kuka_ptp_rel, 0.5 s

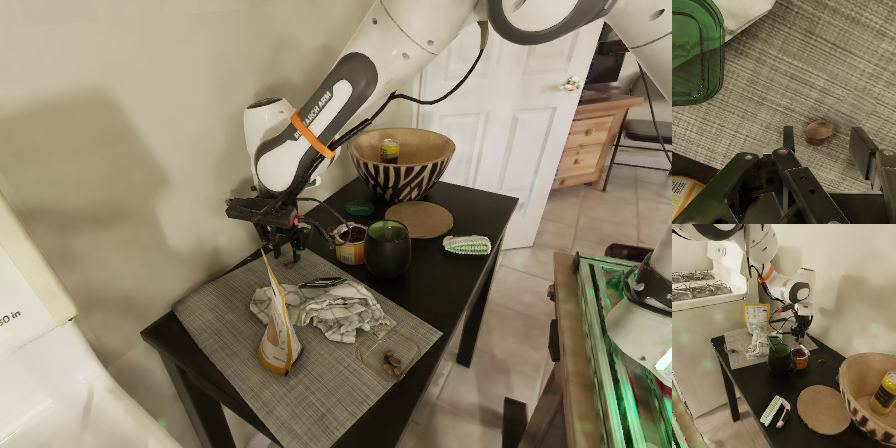R joints 5 45 -4 -93 4 138 86, 686 21 35, -1 0 -100, 100 5 -1, 46. Camera 282 573 542, 38 -76 -54, -91 -42 -4

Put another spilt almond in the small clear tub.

PTP_REL {A1 0.04, A2 -0.06, A3 0.02, A4 -0.10, A5 -0.03, A6 0.06, A7 0.05}
GRIP(46.5)
